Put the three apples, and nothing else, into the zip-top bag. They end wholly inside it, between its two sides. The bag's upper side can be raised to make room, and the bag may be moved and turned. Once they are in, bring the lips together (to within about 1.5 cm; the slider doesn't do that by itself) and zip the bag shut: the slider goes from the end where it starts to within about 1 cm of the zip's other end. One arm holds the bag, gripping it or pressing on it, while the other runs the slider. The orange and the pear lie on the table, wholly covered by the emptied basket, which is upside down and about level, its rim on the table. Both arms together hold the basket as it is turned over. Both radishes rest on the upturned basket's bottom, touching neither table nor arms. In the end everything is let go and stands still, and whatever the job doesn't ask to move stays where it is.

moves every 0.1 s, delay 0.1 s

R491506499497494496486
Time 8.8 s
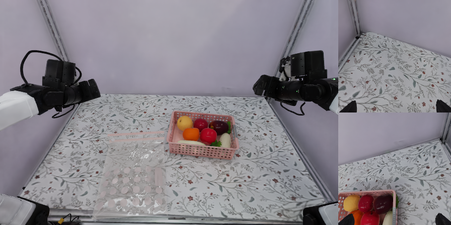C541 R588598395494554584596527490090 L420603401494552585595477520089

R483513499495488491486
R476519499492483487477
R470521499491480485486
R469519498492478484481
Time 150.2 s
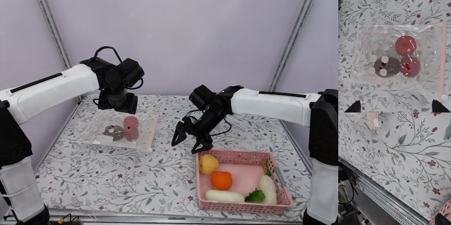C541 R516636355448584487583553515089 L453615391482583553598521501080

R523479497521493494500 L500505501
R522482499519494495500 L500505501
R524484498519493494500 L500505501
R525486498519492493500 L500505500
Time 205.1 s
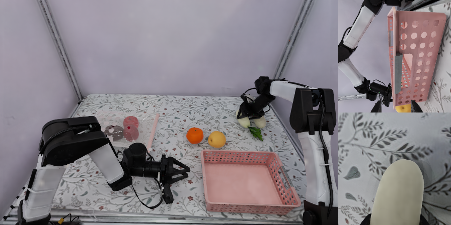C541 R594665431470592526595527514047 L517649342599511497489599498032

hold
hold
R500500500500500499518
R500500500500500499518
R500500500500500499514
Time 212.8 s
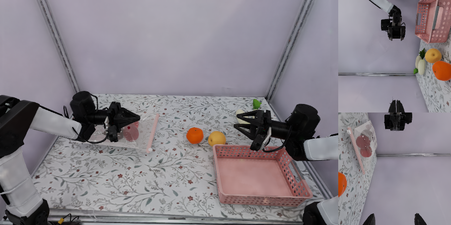C541 R558614372406500533500400500042 L474614375600499495501600497000

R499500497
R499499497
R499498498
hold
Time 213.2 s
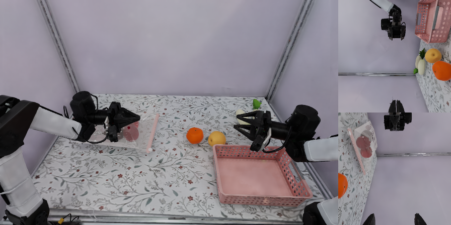C541 R558614371406500533501400501042 L474614375600499495501600497000

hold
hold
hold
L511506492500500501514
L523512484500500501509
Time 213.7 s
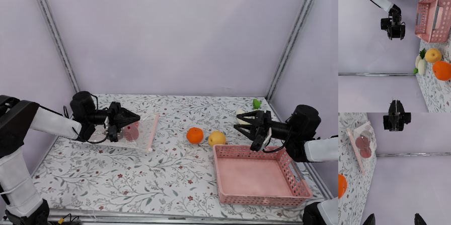C541 R558614371406500533501400501042 L475614375600499495501600497006

L532517476500500502508
L537522472499500502506
L534526473498498503509
L532526476498496503506
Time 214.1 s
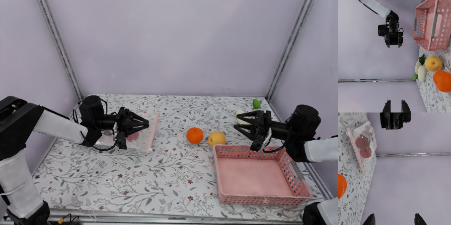C541 R558614371406500533501400501042 L487618367600501491499600498017

L532527478499496503508
L533528478499496503508
L532526479500496503505
L532525479501496502506
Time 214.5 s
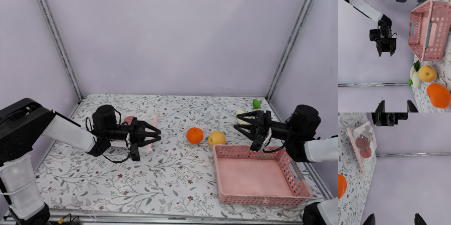C541 R558614371406500533501400501042 L496625361600505492495600496024

L532523481502496502505
L529522483502496501500
L531521486502496501500
L533518489503496499500
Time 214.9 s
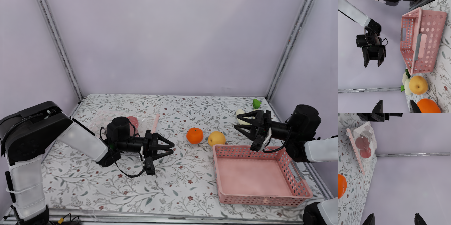C541 R558614371406500533501400501042 L506634354599510493490599494029

L531513493504496498500
L533511495505497497500
L532508495505497497500
L532506496505498496500
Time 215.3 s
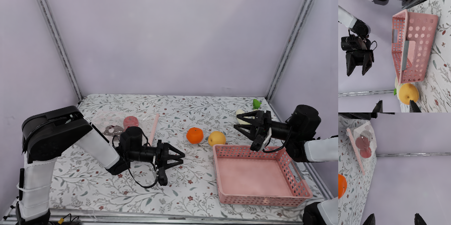C541 R558614371406500533501400501042 L517644351599513494486599494029

L522501498505498496500
L518499498504498496500
L515497498504498496500
L517497496504499496500
